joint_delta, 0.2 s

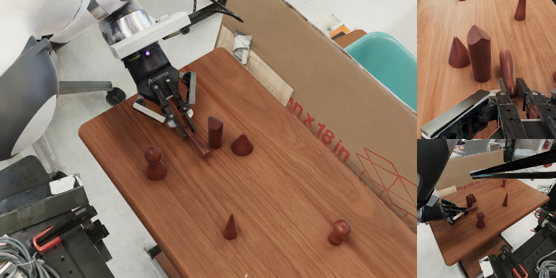R joints 19 68 26 -72 -67 80 -25, 569 185 26, 2 -87 -50, -100 -1 -3, 17. Camera 326 -242 769, 30 44 -85, 83 -56 0

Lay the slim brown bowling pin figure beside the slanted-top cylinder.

R503520498526503492483483
